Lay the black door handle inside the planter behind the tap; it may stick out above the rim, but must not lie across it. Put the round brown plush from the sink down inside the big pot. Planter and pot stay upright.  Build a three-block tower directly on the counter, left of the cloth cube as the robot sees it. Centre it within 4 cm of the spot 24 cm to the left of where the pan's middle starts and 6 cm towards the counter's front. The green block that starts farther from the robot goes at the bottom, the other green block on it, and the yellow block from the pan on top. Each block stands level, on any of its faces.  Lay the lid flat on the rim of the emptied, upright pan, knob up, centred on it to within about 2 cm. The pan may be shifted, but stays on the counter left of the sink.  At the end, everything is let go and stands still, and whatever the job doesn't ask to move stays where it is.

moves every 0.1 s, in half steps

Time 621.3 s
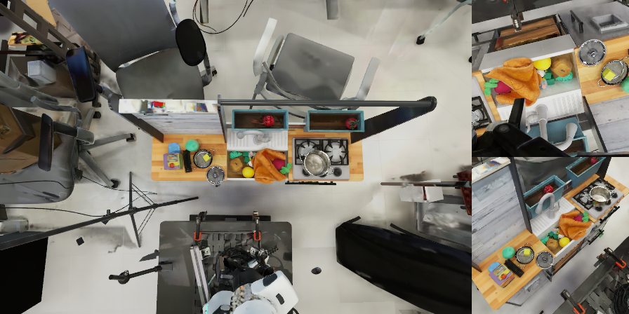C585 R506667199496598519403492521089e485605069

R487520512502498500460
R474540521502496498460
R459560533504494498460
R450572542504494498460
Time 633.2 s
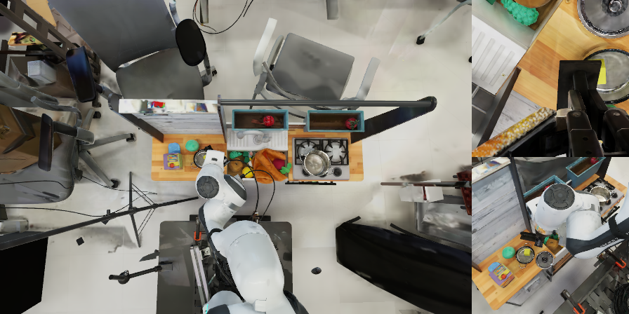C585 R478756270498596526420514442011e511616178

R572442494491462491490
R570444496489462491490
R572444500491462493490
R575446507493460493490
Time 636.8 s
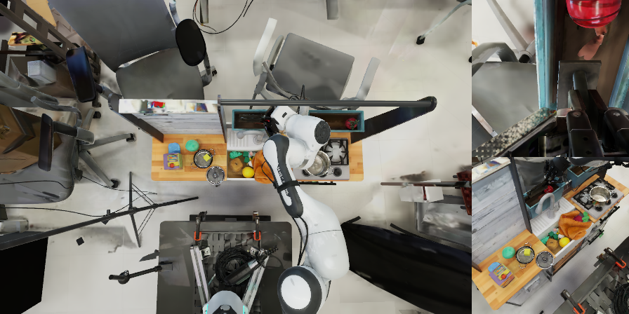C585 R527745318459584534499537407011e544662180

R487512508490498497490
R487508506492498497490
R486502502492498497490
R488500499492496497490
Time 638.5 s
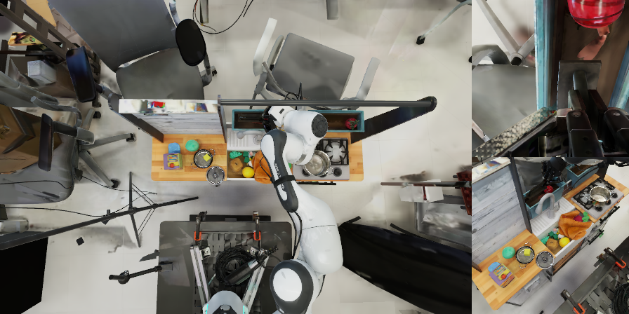C585 R526746319460586531501534406011e541663183

R498502496
R496500496
R498500496
hold
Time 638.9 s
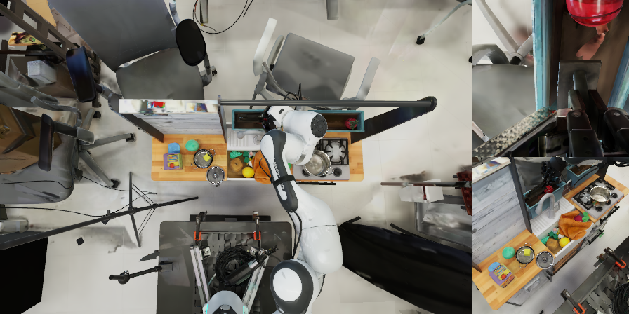C585 R525747319459586530500533406011e541663183

hold
hold
hold
hold
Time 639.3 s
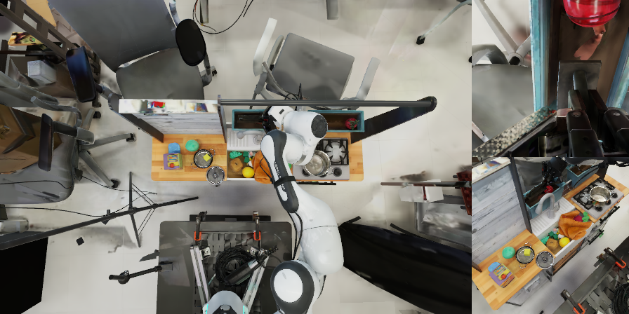C585 R525747318459586530501533406011e541663183

hold
R498500504
R498500504
R502520514498502500490
R505538522
R507540523
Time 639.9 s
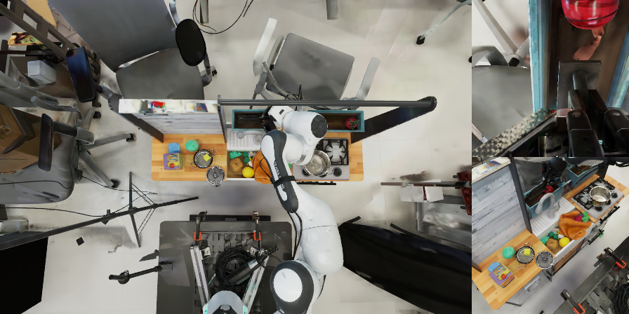C585 R526747318460587530500533405011e541663183

R503550526496500500490
R501552526
R503550526494498503490
R503546524
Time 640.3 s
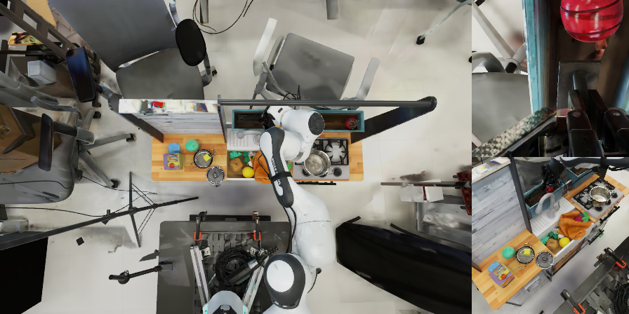C585 R526752320460587528499530405011e537667186

R504536520
R504534516
R501534512
R501536508498496500490e462528520
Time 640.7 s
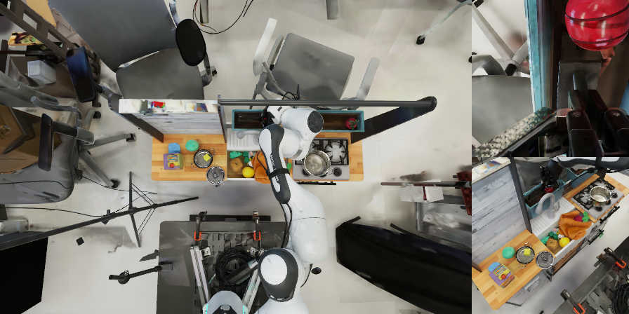C585 R526755322460587527499529404011e533671188

R499538506e460528523
R497536506
R499524508
R501516508
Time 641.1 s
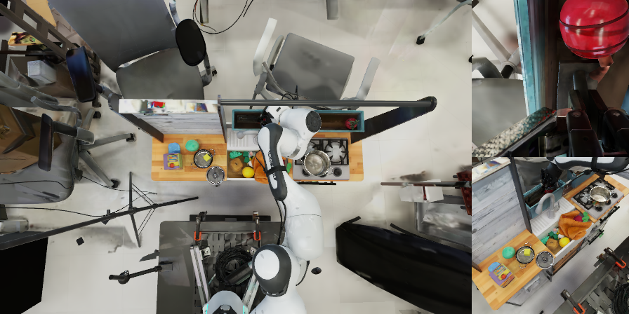C585 R525758322460588526499528404011e531672190

R503514508500496500520
R503514506500496500520
R500516504500496500519
R498518504500496500509
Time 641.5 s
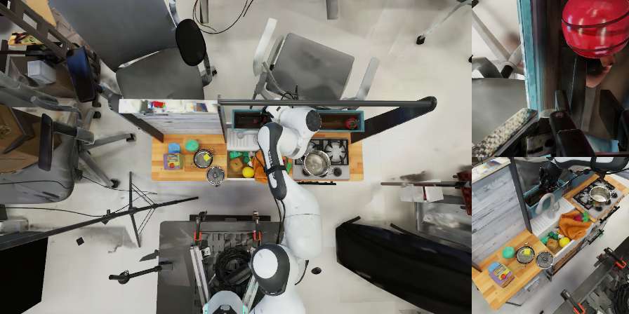C585 R525759322460588526499528404031e530673190

R502516504
R509508507
R515500506
R517494506
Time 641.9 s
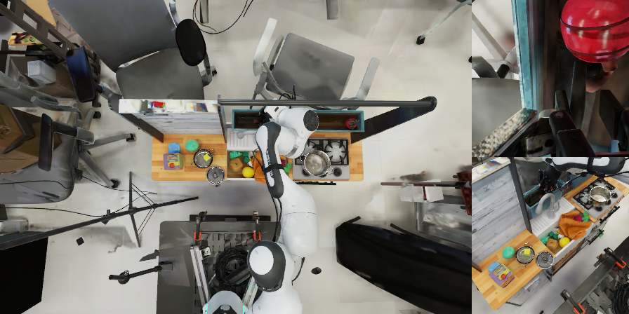C585 R524761322459588525501528404031e528675191

R512492503
R506494501
hold
R496498498
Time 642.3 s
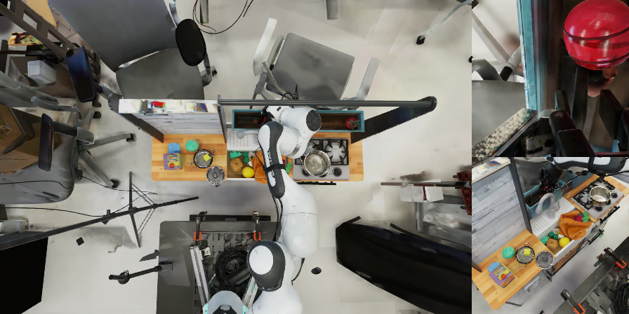C585 R526760323460588526500528404031e528675191

R496498498
R496498498
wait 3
R509476493504500500500
R518454486506500501500
R525426473510500501500
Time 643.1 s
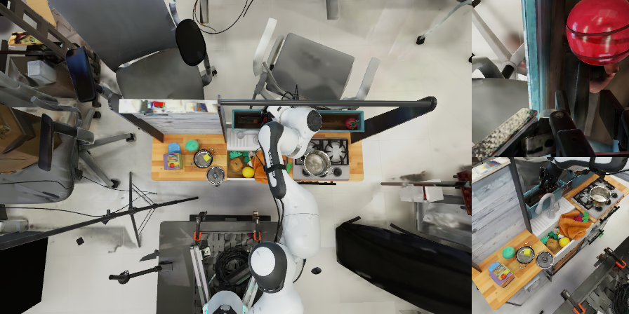C585 R526758323459587527500530405031e530673190

R528406461510500501500
R509390437508500499500
R488382417
R476404398499502492500
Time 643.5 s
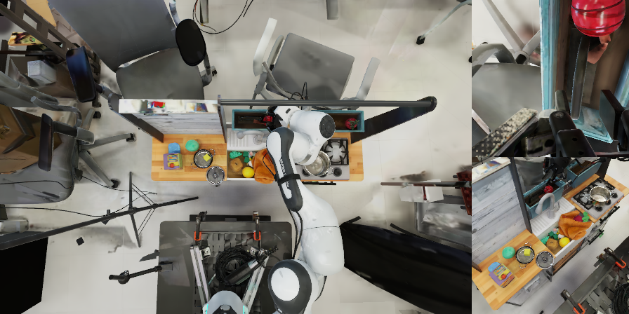C585 R529744320458585532499535406031e540662183

R473428384494502487500
R476454382492504483500e531358418
R484482379487508473500e508362429
R492502376482512468500
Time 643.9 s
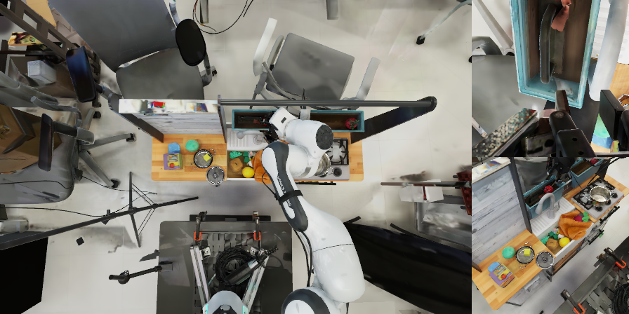C585 R525735306462588529501531405031e546644173

R500512381482512464500
R498530392482518468540
R493544400481522474540
R488554411481526478540
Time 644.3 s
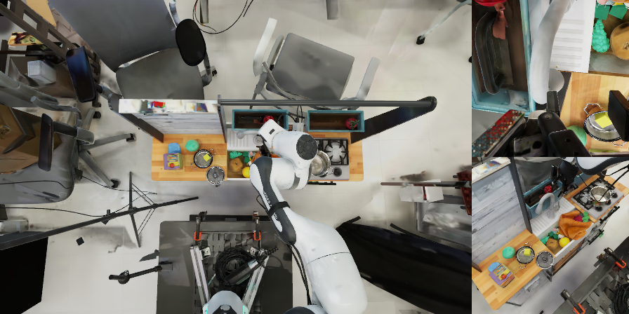C585 R522740291473594520497520402049e544633169

R482564428484526484540
R473568445486526485536
R469572457486528487526
R477552472491522489516
